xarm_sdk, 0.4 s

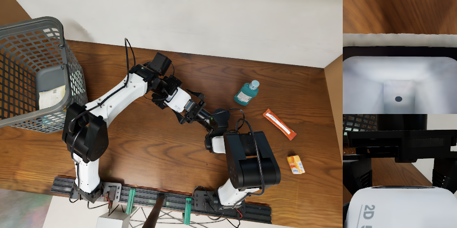R 375 -65 153, 59 81 -5, 74 -52 43, 96. L 411 -33 119, 14 -47 -87, 74 -53 41, 88. Camera 66 -46 800, 36 2 -93, 8 -100 1
right.set_servo_cartesian([374.9, -65.2, 153.1, 96.3, -64.4, 138.2])
right.set_gripper_position(843)
left.set_servo_cartesian([410.5, -32.8, 119.4, 154.9, 16.1, 47.2])
left.set_gripper_position(777)

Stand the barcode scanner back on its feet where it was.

right.set_servo_cartesian([352.0, -94.5, 151.7, 98.1, -65.0, 136.0])
right.set_gripper_position(850)
left.set_servo_cartesian([417.0, -31.3, 137.9, 152.2, 15.5, 46.0])
left.set_gripper_position(610)
